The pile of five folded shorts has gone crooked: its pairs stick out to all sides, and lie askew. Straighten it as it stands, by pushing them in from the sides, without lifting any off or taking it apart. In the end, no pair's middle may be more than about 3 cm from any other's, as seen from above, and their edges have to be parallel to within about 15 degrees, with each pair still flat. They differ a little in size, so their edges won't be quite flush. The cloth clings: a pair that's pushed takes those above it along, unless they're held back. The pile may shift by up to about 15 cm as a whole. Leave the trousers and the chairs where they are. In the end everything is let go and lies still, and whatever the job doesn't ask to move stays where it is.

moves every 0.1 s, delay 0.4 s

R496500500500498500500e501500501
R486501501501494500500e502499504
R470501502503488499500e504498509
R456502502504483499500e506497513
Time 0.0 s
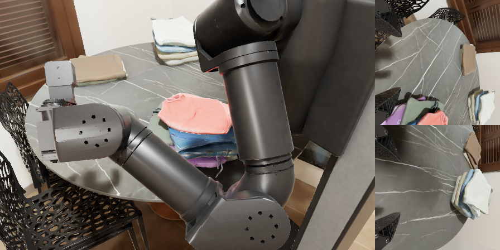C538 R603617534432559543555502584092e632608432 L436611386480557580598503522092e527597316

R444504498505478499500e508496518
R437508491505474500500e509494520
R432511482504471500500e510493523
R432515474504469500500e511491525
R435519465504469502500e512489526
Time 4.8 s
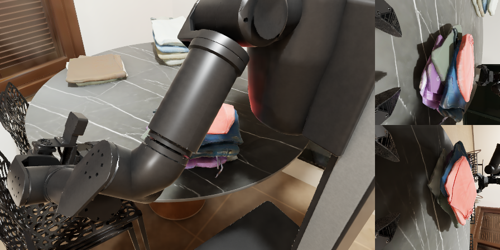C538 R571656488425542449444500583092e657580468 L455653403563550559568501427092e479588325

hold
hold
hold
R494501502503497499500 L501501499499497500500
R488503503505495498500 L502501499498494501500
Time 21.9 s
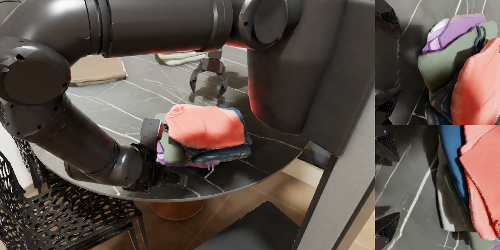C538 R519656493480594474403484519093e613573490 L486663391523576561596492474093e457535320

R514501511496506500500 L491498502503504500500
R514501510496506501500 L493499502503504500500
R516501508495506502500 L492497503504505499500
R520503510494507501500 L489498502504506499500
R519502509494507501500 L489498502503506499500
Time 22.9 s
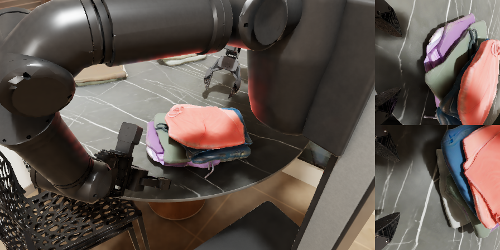C538 R531656496467585459409483538093e626573489 L478661391537568563590491456093e457539320

R516503506496505500500 L492498502502504499500
R515503505497505500500 L491498504503503500500
R515501502495506502500 L493498503503505499500
R519502502494506501500 L491498503504506499500
R519503503494506501500 L490497504504505499500
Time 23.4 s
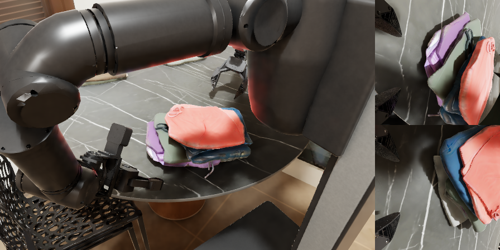C538 R537657496460579453413484547093e631574488 L474660392544564563585492448093e457543320

R516502504496505501500 L491498503503504500500
R517504502496505500500 L491498504503504500500
R517502500495505500500 L492498503503505499500
R519503500495506500500 L491497504503505499500
R518503500495506501500 L490497504503505499500
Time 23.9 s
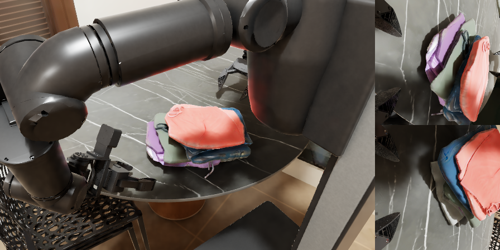C538 R543656494453571448418486555093e637574486 L471660393551560562580493441093e458549320

R518503499495505501500 L490497504504504499500
R518503499495505500500 L491498504504504499500
R518503499495505500500 L492498504503504499500
R517503498496505501500 L491498505503504500500
R516503498496505500500 L492498504503504500500
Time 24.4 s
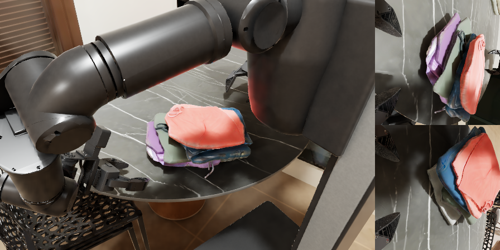C538 R549656491446564445423489563093e643574483 L467659393558556560575494434093e459555321

R516503498496504500500 L493498504503504499500
R513502498497504500500 L493498504502503499500
R511503502498503499500 L495498504
R510502501498502499500 L496498503502502500500
R510502500498503500500 L496498502502503500500
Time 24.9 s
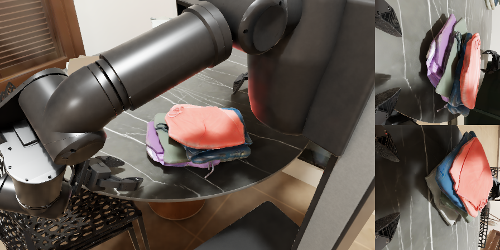C538 R555656488440557443428493569093e648574480 L464658394563552557569496428093e460562324

R511503499498503500500 L495498503502502500500
R511503500 L496498503
R510502501499502499500 L497499502502502500500
R509502501 L497498502
R508502501499502499500 L496499503501501500500
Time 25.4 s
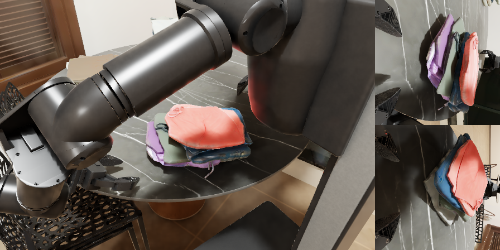C538 R559656485437552443431495572093e650574479 L461658395566550556566497425093e461567326

R507502501 L497498502501502500500
R508502501499502499500 L498498502
R507502501 L498498502
R508503501499501499500 L498499501501501500500
R508502501 L498499501502502500500e503508504
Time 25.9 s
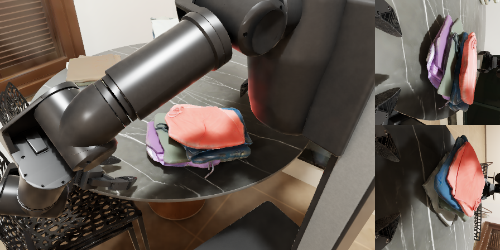C538 R561656484435550443433497574093e652574478 L460657395568548555564497423093e462570328

R508503501499501499500 L498499502
R508502501499502499500 L498499502501501500500
R509503501 L499499500
R508502501499501499500 L498498502501502500500
R507502501 L497498501
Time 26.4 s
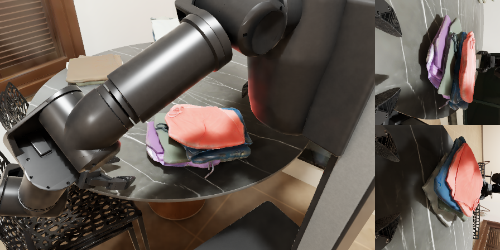C538 R562656482433548443434498575093e653574477 L459657396569547555563499422093e462572330

R507503501499501499500 L497499503
R506503501 L499499502
R506503502
R505503503
R504502503
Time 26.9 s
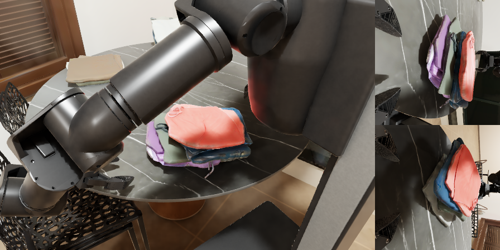C538 R564656481432546443436499577093e654574476 L458657396570547553561499421093e463574331

R504502503
R504502503
R504502503
R502501503
R501501502
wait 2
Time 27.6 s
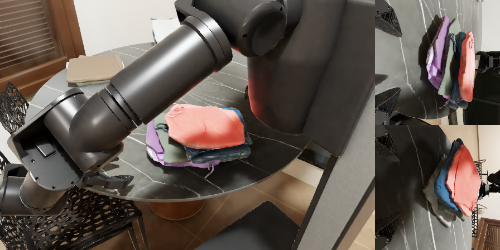C538 R565657481432546443436500577093e655574476 L458657396570547554561499421093e463574332

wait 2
R500501494502504496500 L499502503498502504500
R500503489504507493500 L498505507496504508500
R502502481503507492500 L498503510496504509500
R501501486501504495500 L500501506498503505500
R501501486501503496500 L501501505497503505500
